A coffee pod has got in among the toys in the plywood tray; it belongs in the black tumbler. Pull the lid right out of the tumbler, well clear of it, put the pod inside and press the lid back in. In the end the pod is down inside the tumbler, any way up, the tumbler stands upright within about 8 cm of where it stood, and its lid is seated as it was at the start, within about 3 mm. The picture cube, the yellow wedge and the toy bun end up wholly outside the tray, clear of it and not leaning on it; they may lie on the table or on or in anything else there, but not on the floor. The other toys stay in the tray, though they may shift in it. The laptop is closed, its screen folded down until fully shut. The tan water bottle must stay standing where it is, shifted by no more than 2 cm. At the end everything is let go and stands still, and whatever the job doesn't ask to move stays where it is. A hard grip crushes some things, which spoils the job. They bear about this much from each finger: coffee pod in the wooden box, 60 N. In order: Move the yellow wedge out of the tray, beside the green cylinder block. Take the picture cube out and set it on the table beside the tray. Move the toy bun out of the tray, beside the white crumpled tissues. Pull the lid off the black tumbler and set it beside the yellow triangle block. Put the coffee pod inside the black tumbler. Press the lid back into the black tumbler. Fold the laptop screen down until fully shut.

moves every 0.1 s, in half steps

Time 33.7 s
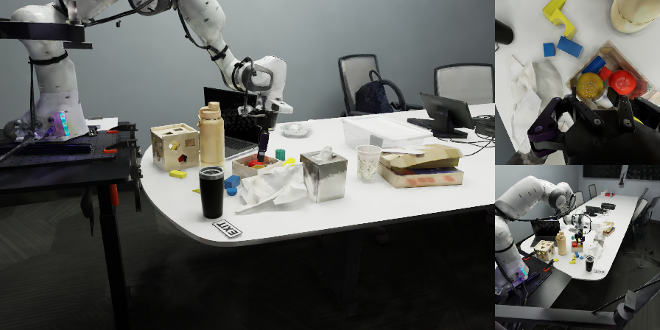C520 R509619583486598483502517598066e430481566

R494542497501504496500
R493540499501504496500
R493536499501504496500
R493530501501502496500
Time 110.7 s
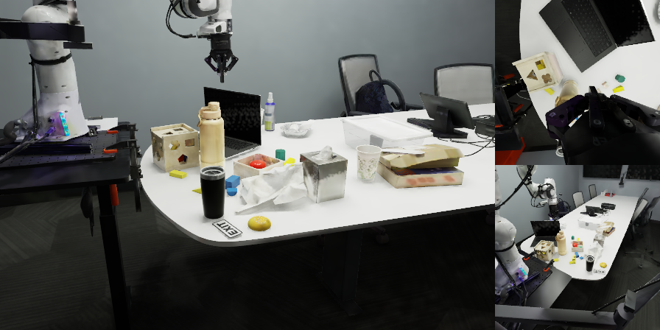C520 R475558641501600502597498524000e389433583

R533522688494480503500
R535526690493484501500
R537530693493488501500
R539534694494488500500
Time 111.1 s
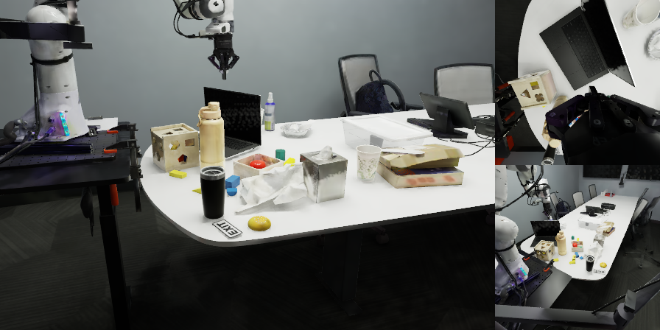C520 R476560670501600502594499534000e399442593

R539538694494490500500
R540542693494490500500
R540542679494492500500
R541540665493492499500
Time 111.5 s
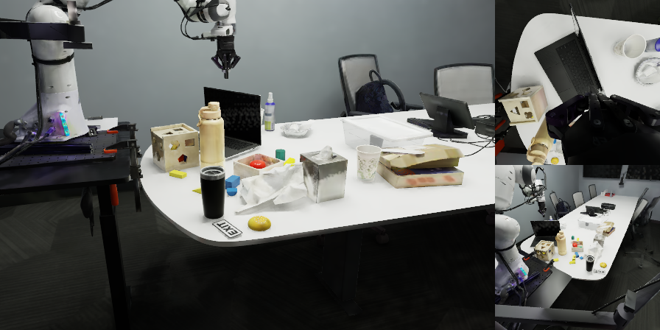C520 R477563698499600502591500542000e406457607

R539536638493494499500
R540532615494498497500
R537528584494500497500
R535524558494500494500
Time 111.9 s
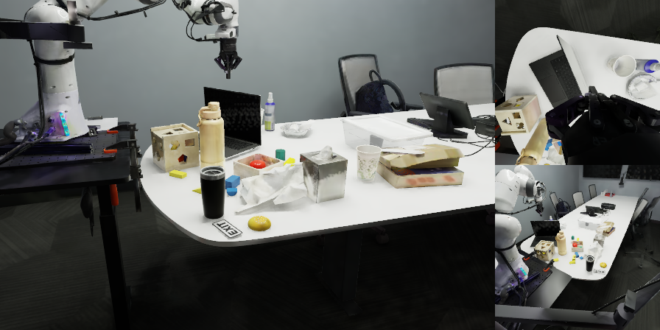C520 R478566714498600502589501545000e408473619

R531518531494502494500
R527514516494502494500
R521508504493502496500
R518506499492500494500
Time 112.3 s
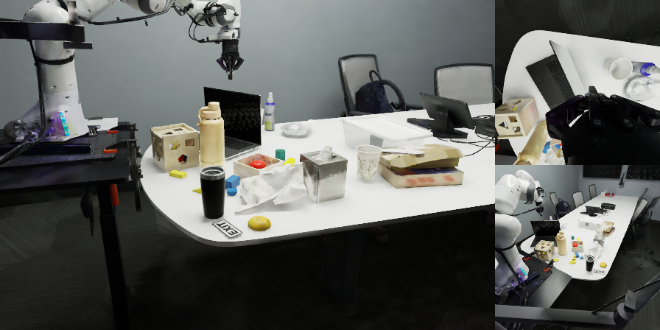C520 R480567717498600503590501544000e409480622

R516506499492500494500
R513508499492500494500
R510508502494500494500
R510504502
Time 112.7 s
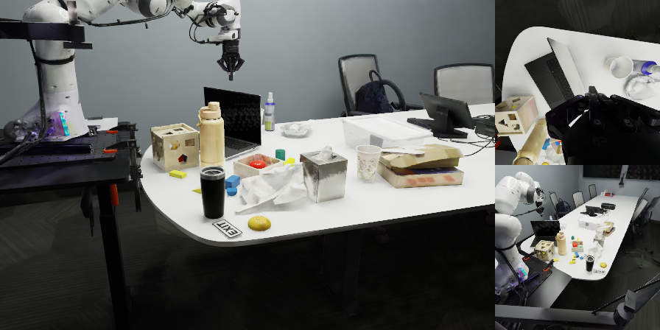C520 R481568717500600499589501545000e408482623

R508498500
R507494499
R503494497
R500496497
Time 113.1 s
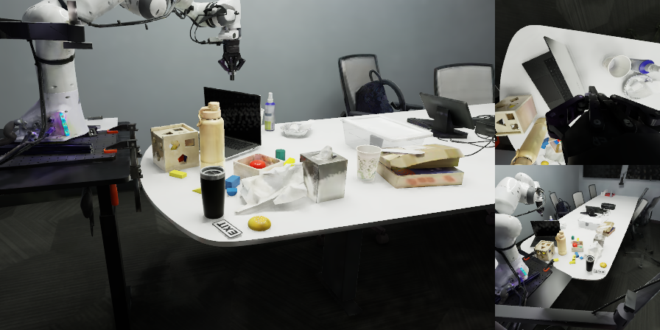C520 R482568717501600499589500545000e408484624

hold
R496500499
R496500499
R496500499
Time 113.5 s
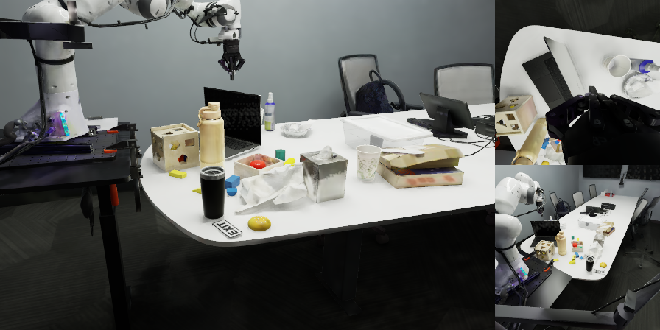C520 R482568717501600499590500544000e408484624

R496500499
R496500499
R496500499
R496500499
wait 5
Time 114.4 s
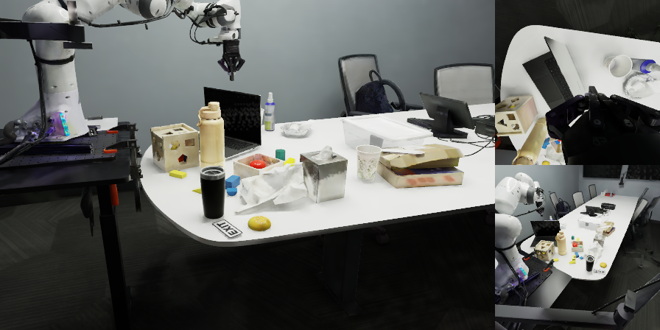C520 R482568717501600499590500544000e408483624

hold
hold
hold
hold
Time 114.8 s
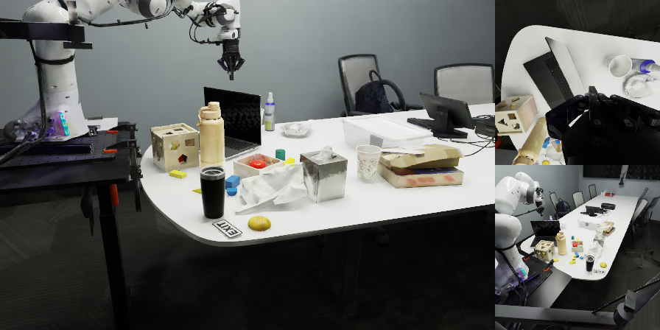C520 R481568717501600499590500544000e408483624

hold
hold
hold
hold
hold
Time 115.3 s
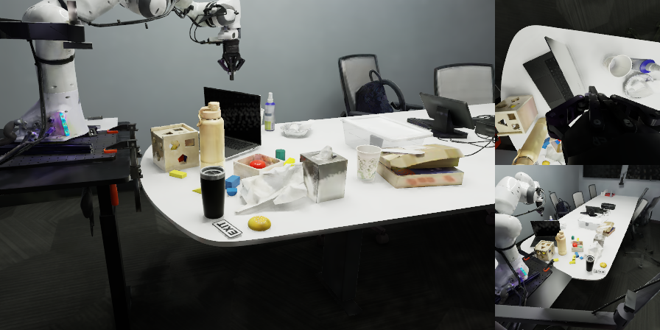C520 R482568717501600499590500544000e408483624

hold
R494532500
R489562497
R480588491
R478600486
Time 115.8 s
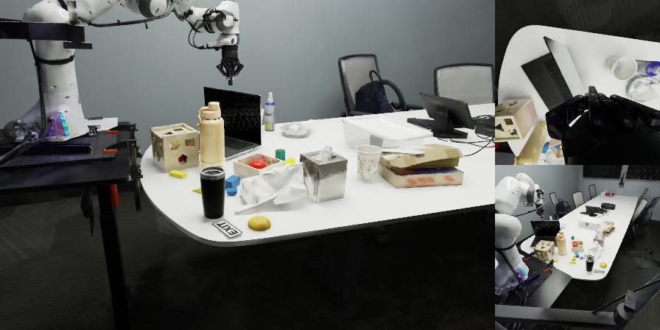C520 R479576717500600500590500544000e409482623

R466582466
R454558447
R440530424
R429506407
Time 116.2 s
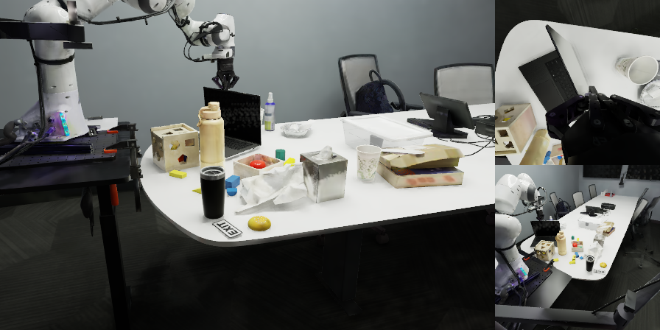C520 R474587713501600501590499544000e409477620

R414502389
R400514372
R394536363493500501500
R393550362493500501500
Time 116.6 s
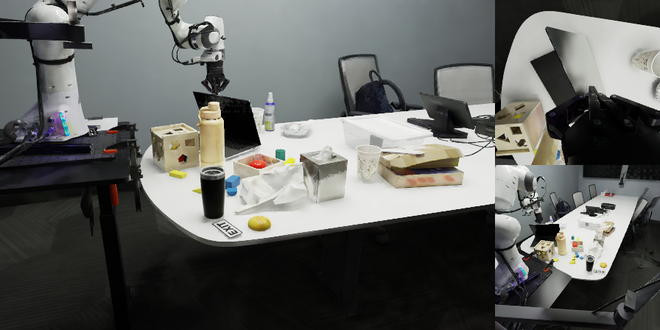C520 R462590699501600502590499544000e408463612

R401568370
R409578382
R425590397
R437598410
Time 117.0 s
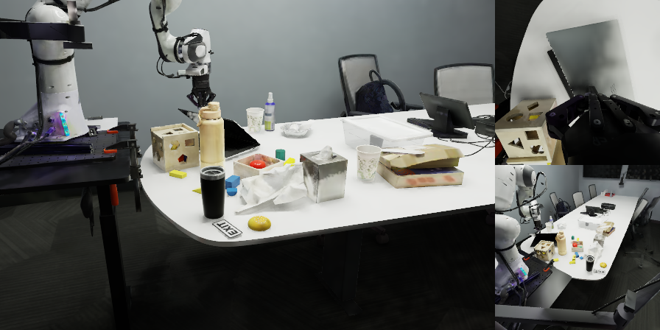C520 R448603683499600500590501544000e406458608

R456606429
R469612446
R485606467
R496598484
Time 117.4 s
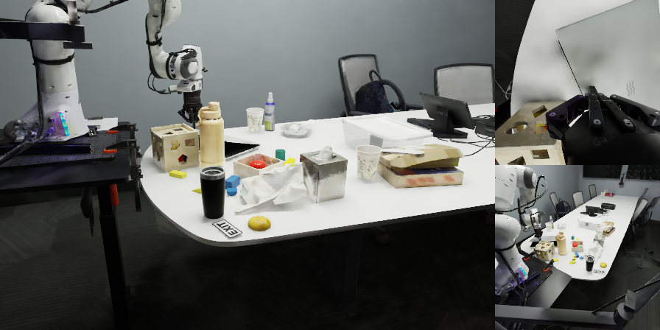C520 R440617673499600500590502544000e408461610

R506582497
R514568506
R521560510
R527556513500498494500
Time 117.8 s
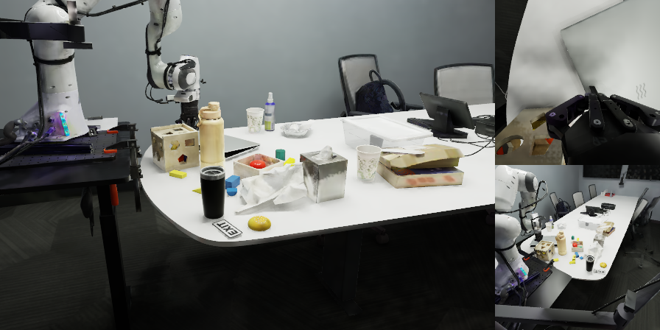C520 R438626671498600500590502544000e410467613

R530552516500498494500
R530550516500498494500
R531540517499498493500
R531530517499498493500
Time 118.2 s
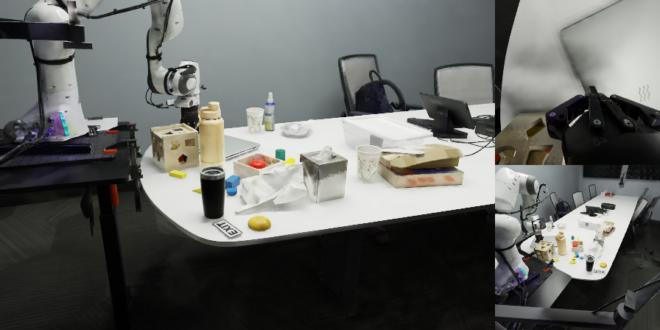C520 R438630670498600500590502544000e411470614

R529522519499498493500
R529518519499498493500
R530518516499498493500
R528518514
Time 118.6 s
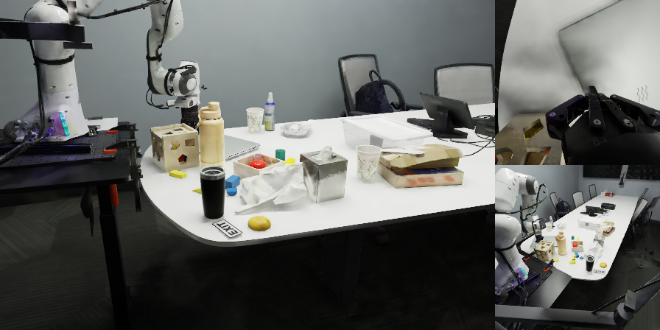C520 R438631671499600500590501544000e410471615

R525518514
R521518510
R517518509
R514518506
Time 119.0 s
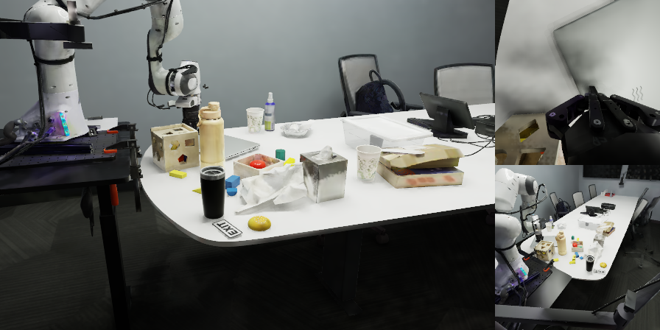C520 R440631672501600500589499545000e410471616

R500500500
hold
R500490500
R500490500
R500450500500500500540
R500408500500500500540
